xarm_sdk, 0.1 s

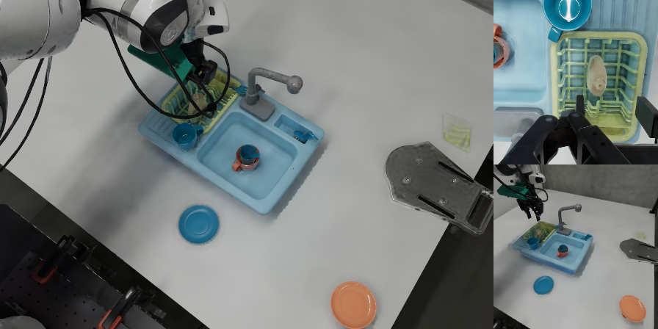R 654 73 212, -2 1 -100, 0 100 1, 55. Camera 234 -368 1066, 34 23 -91, 57 -82 0
arm.set_servo_cartesian([653.9, 73.2, 212.4, 179.6, -1.3, 179.8])
arm.set_gripper_position(529)

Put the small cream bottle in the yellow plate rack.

arm.set_servo_cartesian([657.9, 72.7, 210.8, 180.0, -0.5, 179.1])
arm.set_gripper_position(527)
